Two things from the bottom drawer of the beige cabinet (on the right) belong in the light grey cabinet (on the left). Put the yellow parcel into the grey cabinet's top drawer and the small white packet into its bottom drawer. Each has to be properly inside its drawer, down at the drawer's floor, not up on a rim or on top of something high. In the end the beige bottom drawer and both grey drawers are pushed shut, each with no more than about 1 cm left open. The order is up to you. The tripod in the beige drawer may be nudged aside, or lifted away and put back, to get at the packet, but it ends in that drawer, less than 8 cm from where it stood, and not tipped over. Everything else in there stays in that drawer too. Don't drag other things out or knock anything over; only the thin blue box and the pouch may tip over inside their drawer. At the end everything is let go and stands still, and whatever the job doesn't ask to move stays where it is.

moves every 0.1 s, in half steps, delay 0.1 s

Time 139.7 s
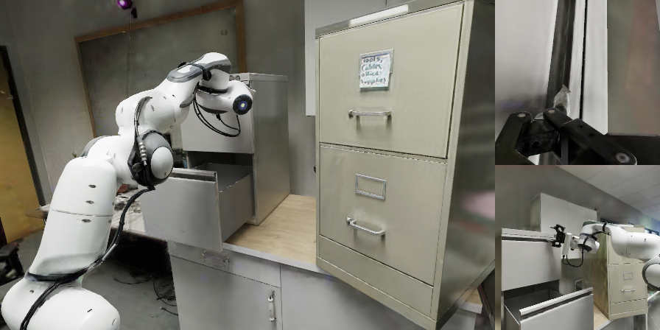C515 R475483562476468591479410463089e431536408

R499478497507500498500
R500478496506500500500
R498478495
R498480495
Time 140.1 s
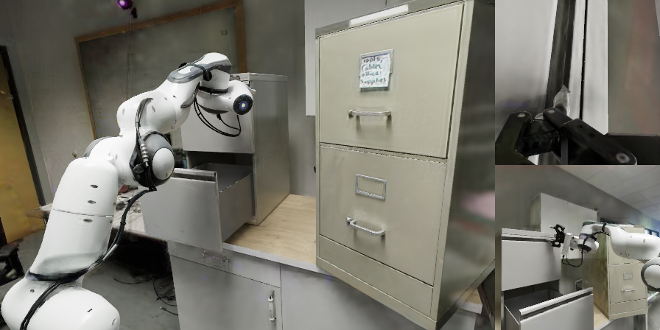C515 R475483563476467591478410462089e431536409

R498480493
R496480492
R496480492
R496480492
R496482492
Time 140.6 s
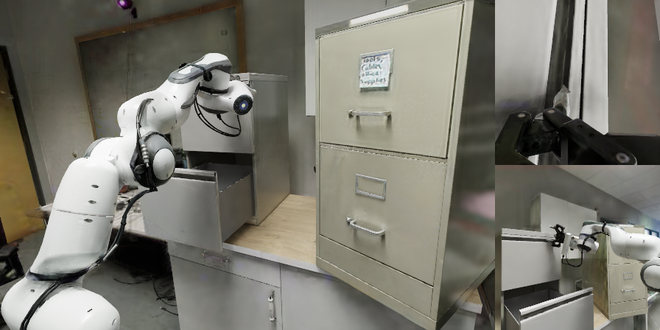C515 R475483563476467591479410462089e431537409

R496482492
R496482492
R496482492
R494476487
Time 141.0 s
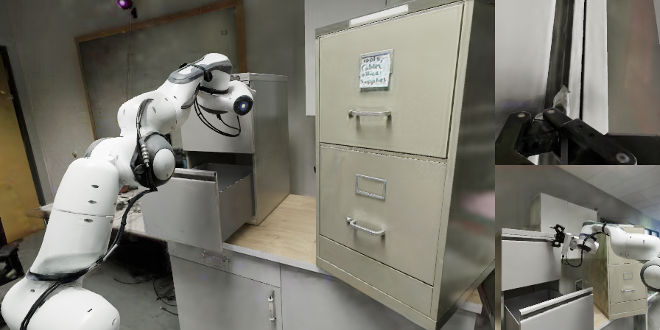C515 R475483563476466591479410461089e431537409

R492470482
R488472476
R485472471
R483472466
R479472460
R477472453
R473472447
R474472450
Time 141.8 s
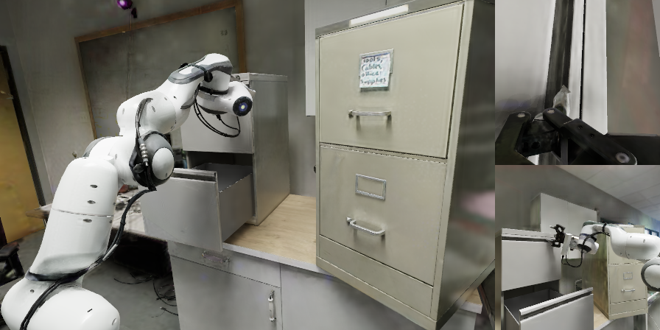C515 R475483562476466591479411461089e431536409

R473472447
R473472447
R473472447
R473472447
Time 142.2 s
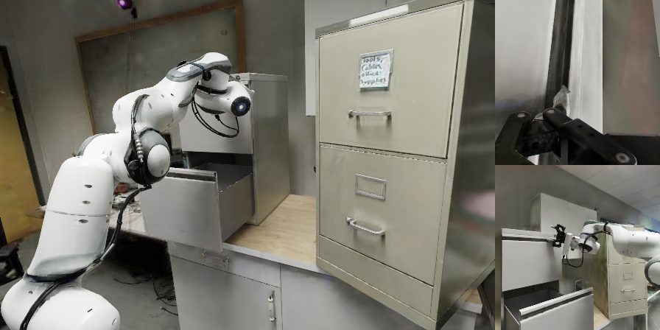C515 R474483560477466591479411461089e430534406

R472472445
R473472447
R474472450
R477472453
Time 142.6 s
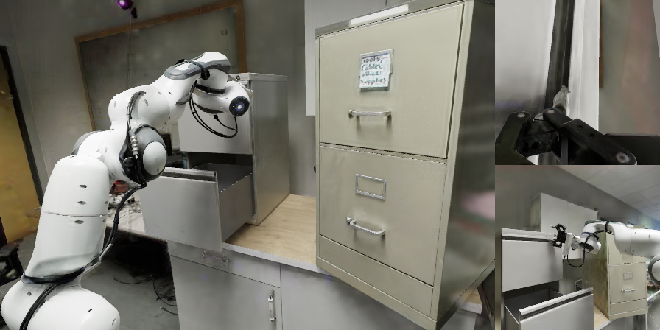C515 R473483559477466591479410461089e429532404

R477472457
R479472458
R479472460
R480472461
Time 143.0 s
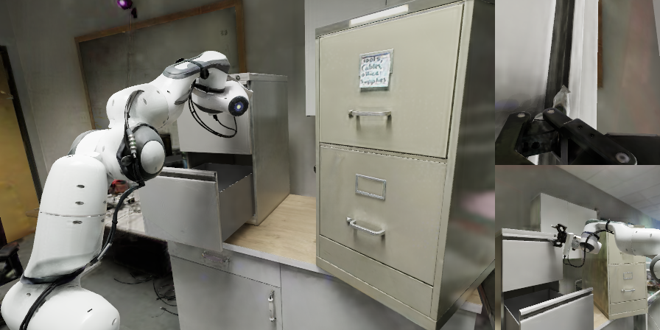C515 R473483558477466591479410461089e428531403

R480472461
R480472461
R480472461
R480472461
R480472461
R480472461
R480472461
R500500500500500500500
hold
R500502500
hold
R492496486
R486492474
R479486460501498498500
R472482449
R463480428
R454480412
R442480391
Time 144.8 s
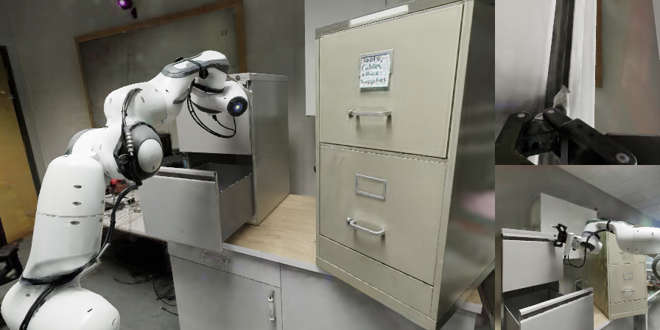C515 R472483556478466591478410461089e427529401

R434482373
R438484381503494499500
R434486373503494499500
R430488367503492497500
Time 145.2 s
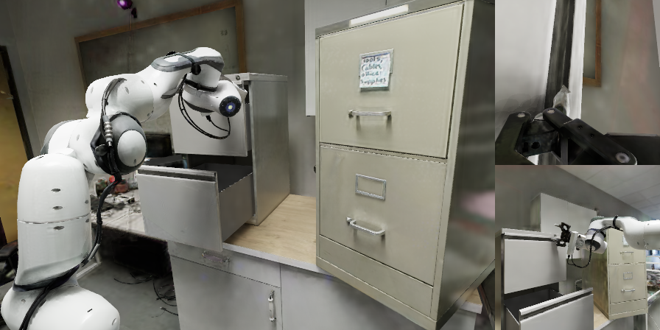C515 R468483548479467592478410462089e422524391

R430488372503492497500
R429490365503492497500
R426490359503492497500
R428490366506492496500
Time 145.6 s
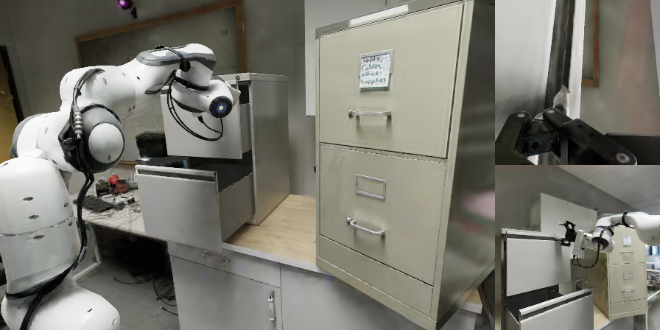C515 R462483537480467592479410463089e416519379

R427490364506492496500
R426492361506492496500
R429492369506490496500
R427492364506490496500
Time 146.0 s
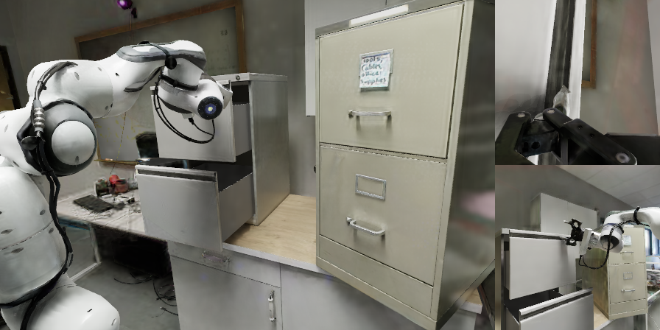C515 R456483525480467592478410463089e410517367

R426492361506490496500
R432492374505490498500
R434492379505490498500
R436492384505490498500
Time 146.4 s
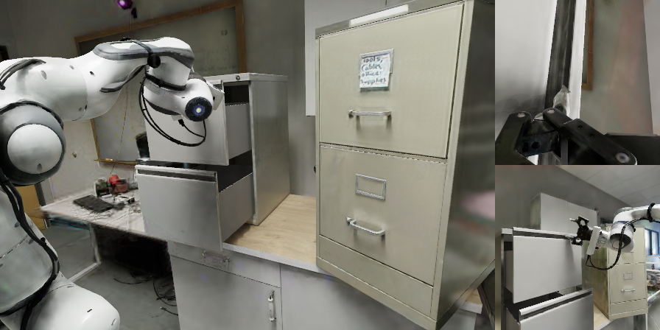C515 R450482514480467592478410463089e404517356

R440492392505490498500
R444492398505490498500
R446492403504490500500
R449492408504490500500
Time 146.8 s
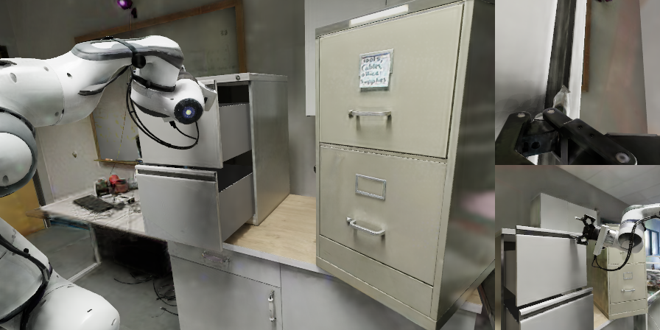C515 R446482505479467592477410462089e400519347

R456492424503490499500
R458492429503490499500
R461492432503490499500
R462494435502490501500
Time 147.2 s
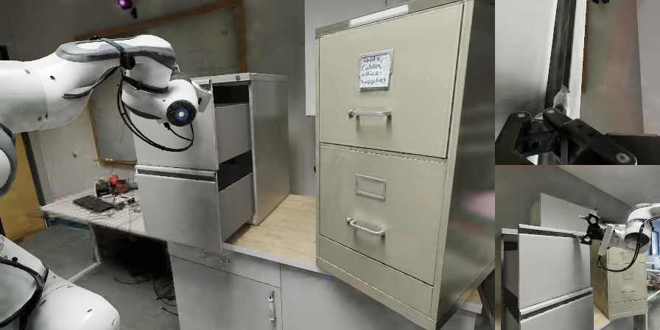C515 R443482499479466592477410462089e397520342

R466494442502490501500
R472494455502490501500
R477494466502490501500
R481494476500490500500
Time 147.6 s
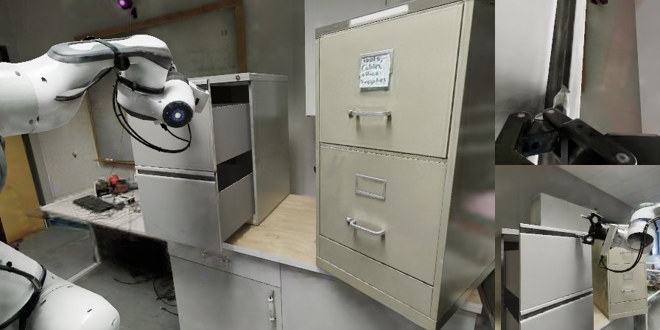C515 R442482496479466592477411461089e396521339

R485494482500490500500
R487494484500490500500
R487494484500490500500
R487494484500490500500
R487494484500490500500
R487494484500490500500
R487494484501492498500
R487496484503492499500
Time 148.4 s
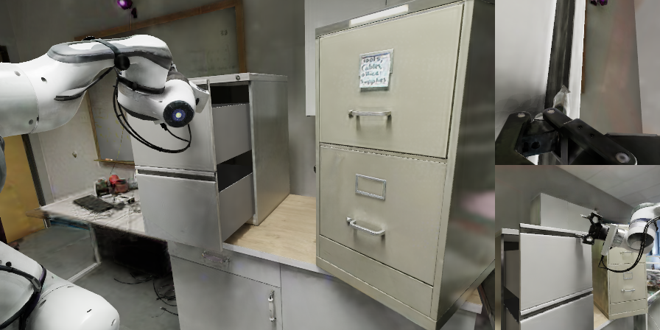C515 R441482496478466591478410461089e395521339

R488496487
R488494487
R489496489
R489496489
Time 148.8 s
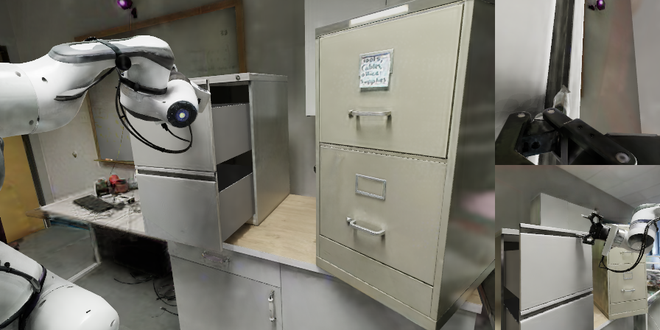C515 R441482496476466591479411461089e395521339

R489496489
R489496489
R489496489
R489496489
R489496489
R489496489
R489496489
R492504493
R494510493
R495516496
R495516496
R496520499
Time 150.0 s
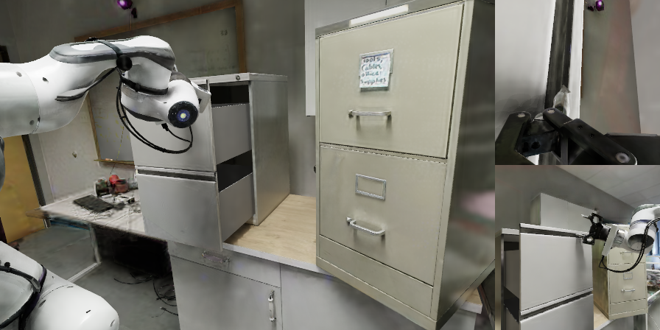C515 R441482496475465591479411460089e395521339

R498526499
R501532503
R501536503
R501536503
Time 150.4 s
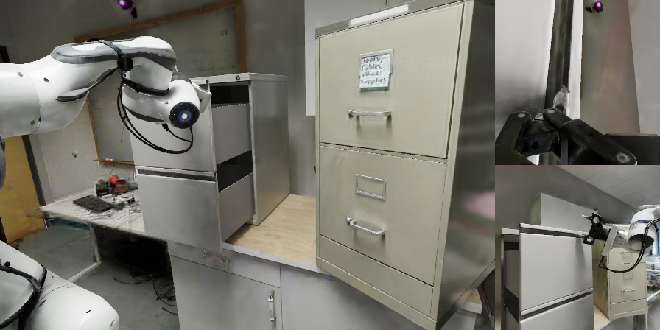C515 R441482495475465590479411459089e396521339

R501536503
R500536504
R500536504
R500536504
R500536504
R500536504
R500536504
R500536504
R500536504
R500536504
R500536504
R500536504
R505534510
R507532515
R510532519
R509532521
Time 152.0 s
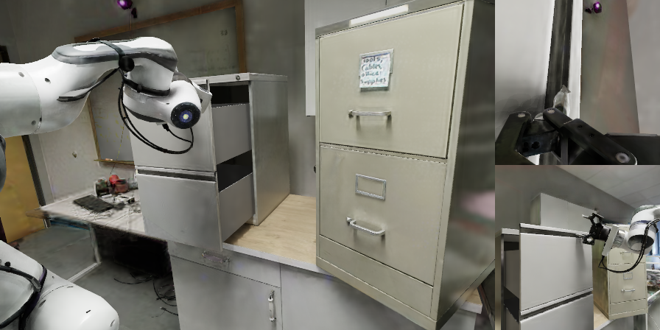C515 R441482495474465590480411459089e396521340

R509532521
R509530521
R509530521
R509530521
R509530521
R509530521
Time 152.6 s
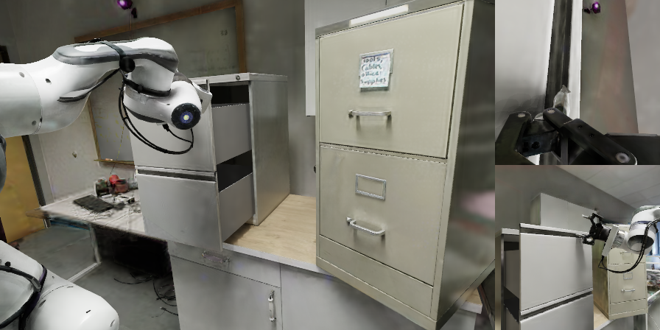C515 R441482495474464589480411458089e396521340

R509530521496504500500
R509530521494504500500
R509530521494504500500
R508530518494504500500
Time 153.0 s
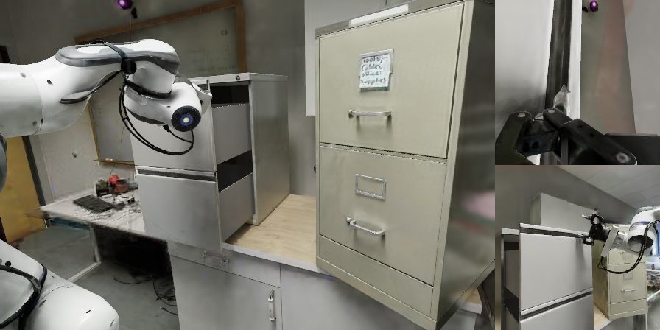C515 R441482496474462589479412457089e396521340

R508530518492504499500
R508530518491502501500
R507530515491502501500
R506530513491502501500
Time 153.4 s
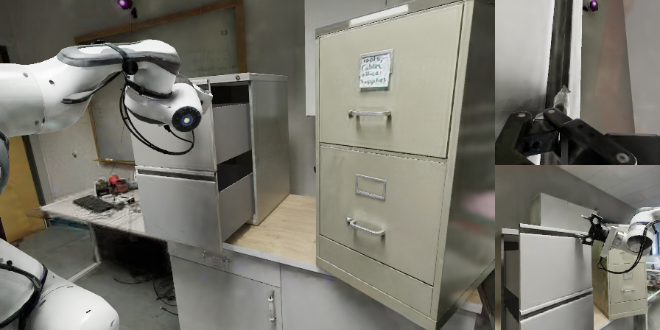C515 R442483496475462589479412457089e396521340

R505526508494502500500
R503518503
R502518501
R502518501
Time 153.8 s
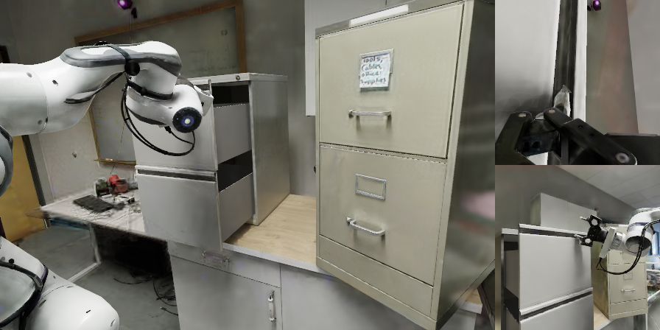C515 R442484498475463590479412458088e396521341

R502518501
R502518501
R502518501
R502518501
R502518501
R502518501
R502518501
R496518492
R493518485
R483524466
R474530450
R485546426490506498500
R496558407484510496500
R501556411484510498500
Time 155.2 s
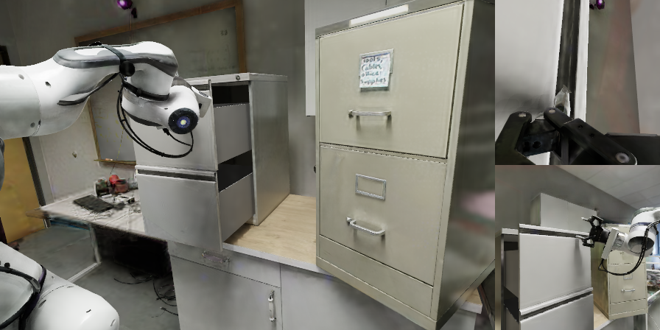C515 R442487495477466591477411461088e395522338

R512548404485510501500
R524540402485510501500
R534542397482512502500
R521528414489508502500
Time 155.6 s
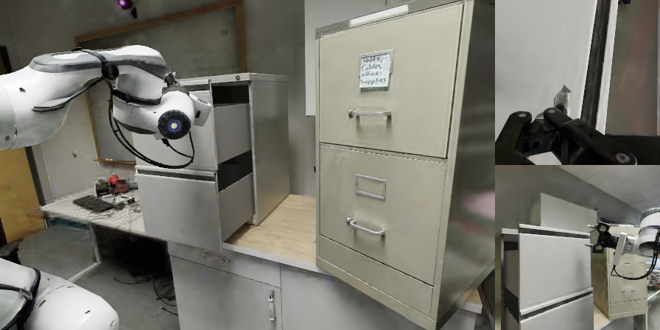C515 R447496486484476596472408473088e390525331

R524530417488510504500
R527536421486512503500
R537546418482514504500
R528536425486512503500
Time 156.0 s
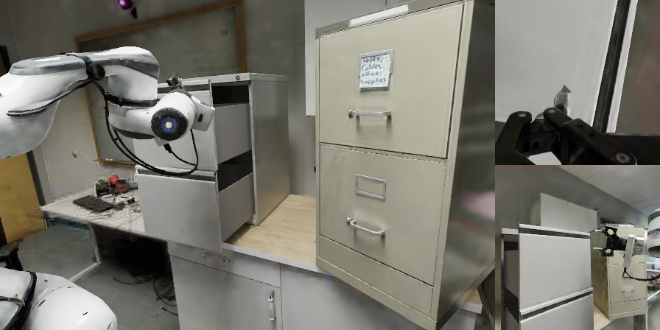C515 R453502478492485599469407483088e386529326

R532538426485512505500
R535542428485514507500
R542550426482516508500
R532540437486512508500
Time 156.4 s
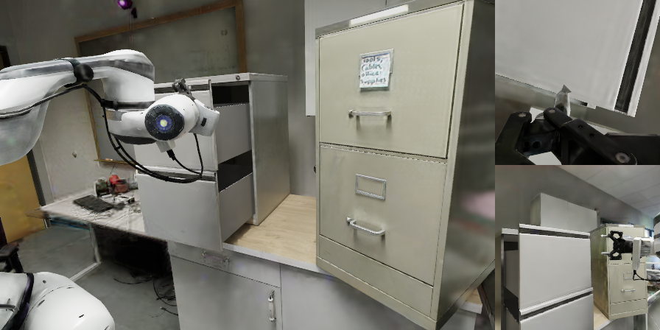C515 R460508472499493600467406493088e382531324

R534542438486512508500
R538546439484514509500
R547552436481516510500
R535542445486514510500
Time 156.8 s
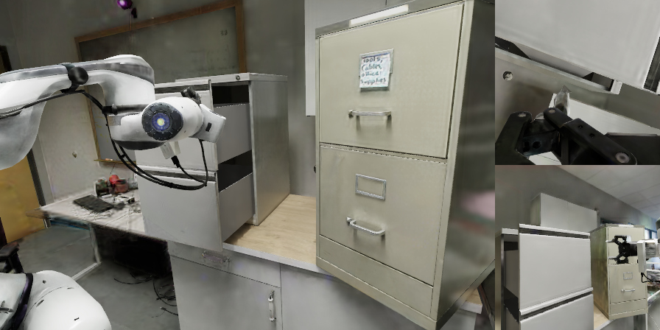C515 R470516465509503600469405506088e378532325

R537542446487514512500
R542546445486516514500
R549552443484518515500
R538544450486514514500
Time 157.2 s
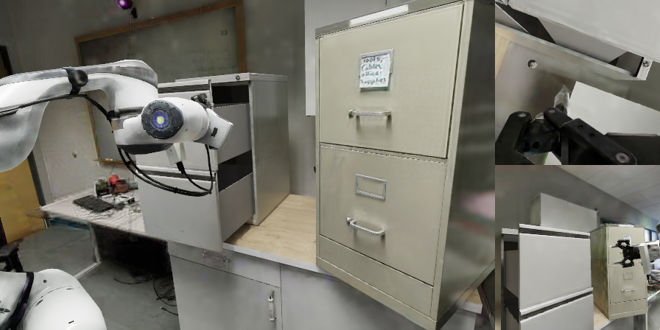C515 R478523459517512598472405517088e375532327

R541546453487514517500
R546550455487516519500
R557556455484518520500
R546548462487514517500
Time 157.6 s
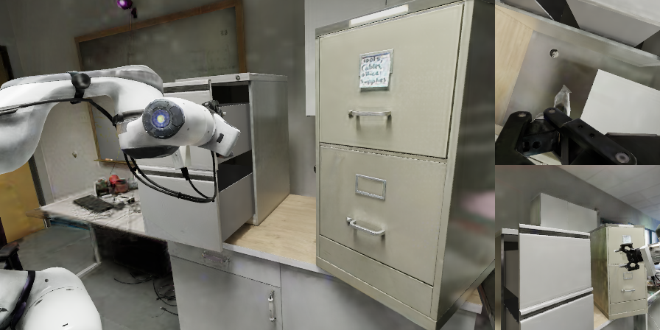C515 R487530454525520595479406526088e373531331

R547548464489514519500
R550550463489514519500
R558552460488516521500
R547542466490514520500
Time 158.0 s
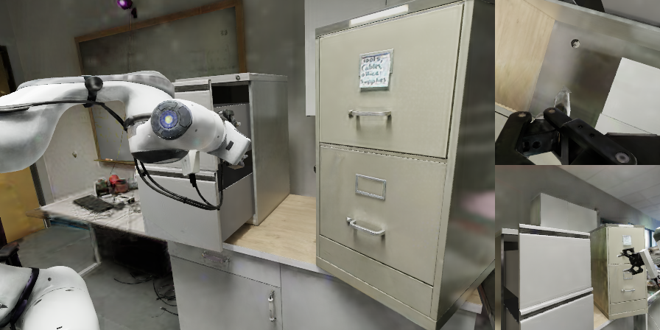C515 R496537449531529591486407534088e374529335

R551540466492514521500
R555540467492514521500
R563544464492516522500
R552536468492514521500
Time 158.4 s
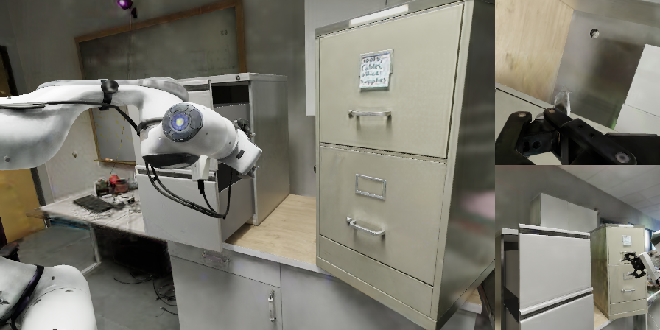C515 R505545445536536586496408540088e376527340

R557536468494514521500
R559538467496514522500
R566542465495514524500
R554534469497512520500
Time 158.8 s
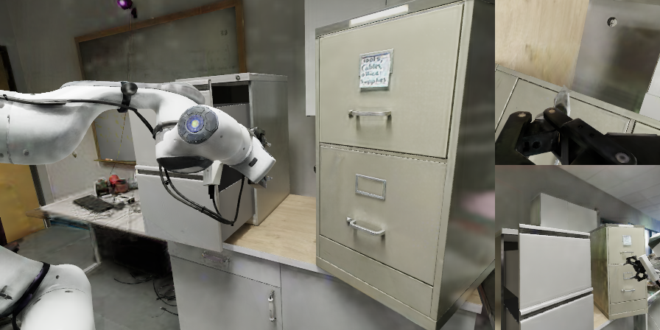C515 R514552441539542582505410544088e380524345

R557534468497512520500
R559536467499512521500
R565540462500514523500
R552532468501512522500
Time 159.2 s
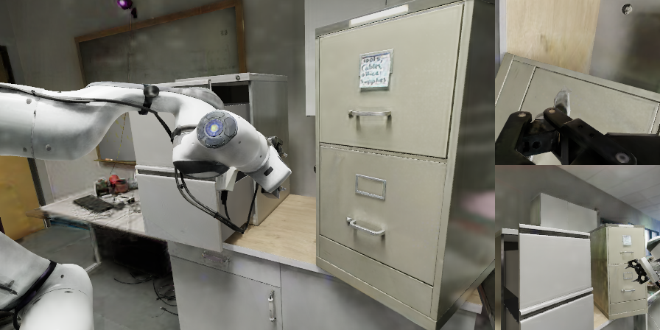C515 R524559437541547578514412546088e387521349

R556534470501510522500
R559534469501510522500
R565538464502512522500
R552530468503510520500
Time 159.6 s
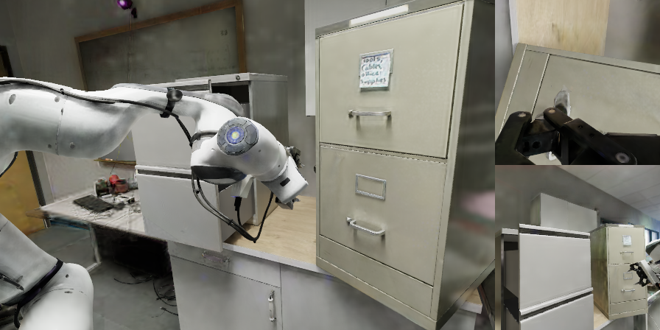C515 R533566433542551575523414546088e394519353

R554532469503508520500
R557532468505508521500
R562536465507508522500
R549528471508506520500
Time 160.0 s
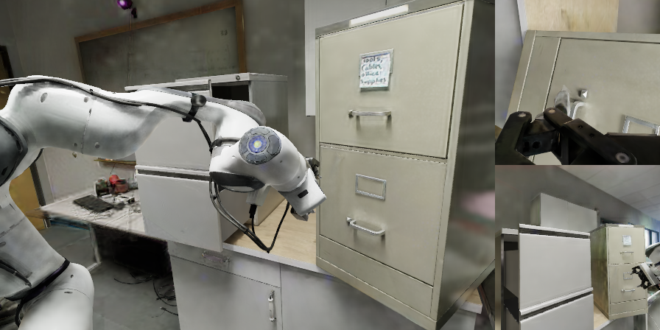C515 R543573429543555572531416545088e403517357

R551528472509506521500
R553528473511506521500
R558528470512508519500
R550520476513506518500
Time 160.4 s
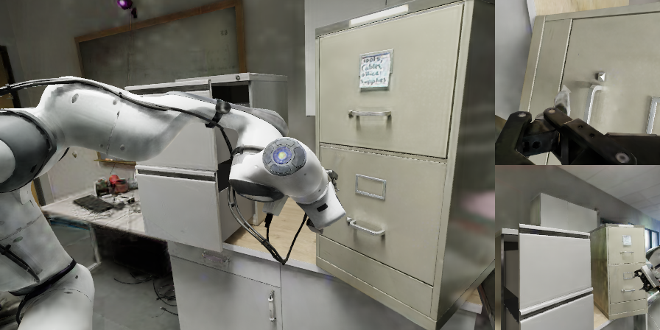C515 R552581425543558569538419545088e412517360

R544516480513506518500
R538508484513504516500
R532502484516504514500
R526498486516504514500
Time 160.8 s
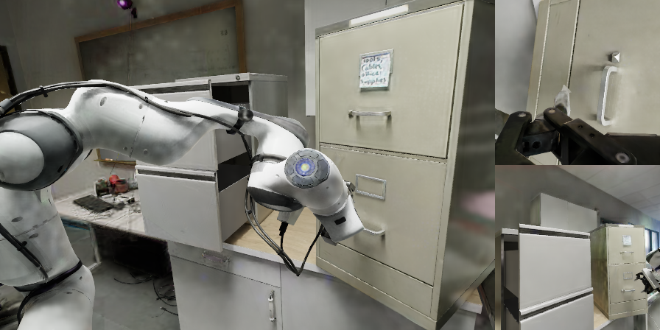C515 R560587421542560568543421543088e420518363

R519494488515502512500
R514490490513502511500
R509486493514500509500
R507484494514500509500
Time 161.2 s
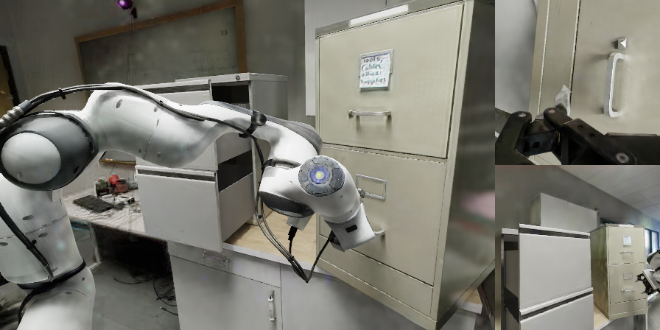C515 R565590419542560568546422542088e425519364

R505484491515502510500
R505486491514502509500
R501484492514500509500
R495480496514500509500
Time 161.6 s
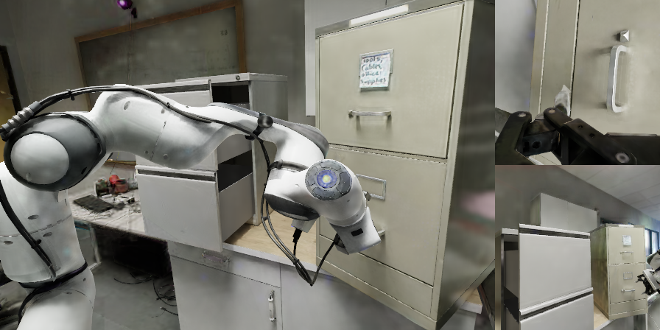C515 R567592418542561568547422541088e428520365

R493476497514500507500
R490474498514500507500
R488472498512500507500
R488472498512500507500
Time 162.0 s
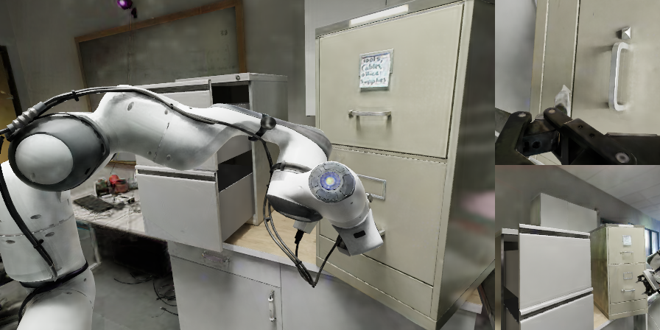C515 R568592418541560568548422540088e429520365

R488476498511500506500
R487482500509498505500
R487488501
R489492502
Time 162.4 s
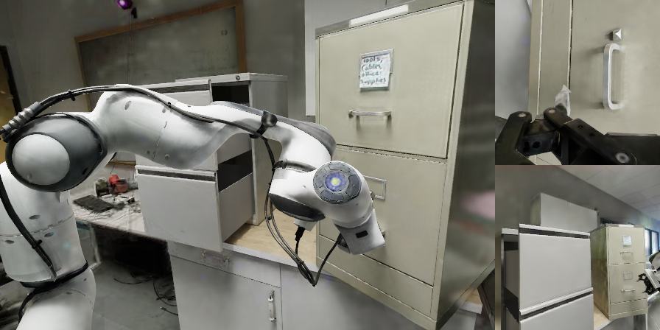C515 R568590418540558571550421537088e429520365

R493496502
R494500500
R496504500
R496506500
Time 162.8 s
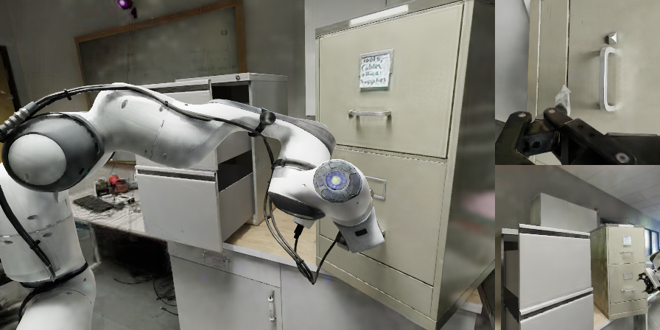C515 R567588418539558572550421536088e428520365

R496506500
R496504500
hold
hold
hold
